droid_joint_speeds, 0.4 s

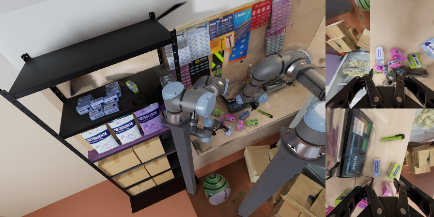R joints -61 -183 -68 -18 88 62, 641 -112 179, 3 -1 -100, -55 -83 0, 64. L joints -94 -208 -97 72 70 -155, 368 57 176, 54 -38 -75, 58 82 1, 64. Camera -548 -9 1428, 56 41 -72, 42 -89 -19

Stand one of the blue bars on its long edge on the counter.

[0.01, -0.29, 0.51, -0.22, 0.02, 0.04, 0.27, -0.01, -0.04, 0.09, -0.01, 0.02, -0.04, 0.27]
